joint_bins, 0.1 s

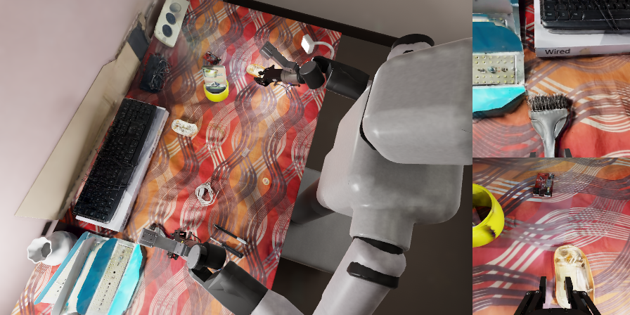R joints -31 12 14 -117 24 39 -12, 363 -367 24, 71 -19 -68, -26 -97 0, 24. L joints 0 45 17 -102 -69 48 31, 453 327 24, 55 1 -83, 1 -100 0, 38. Camera 239 279 1025, 10 -28 -95, -95 -32 0

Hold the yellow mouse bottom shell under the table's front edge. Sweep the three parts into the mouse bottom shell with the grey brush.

129 128 128 129 128 128 128 85 128 128 129 129 128 127 128 138
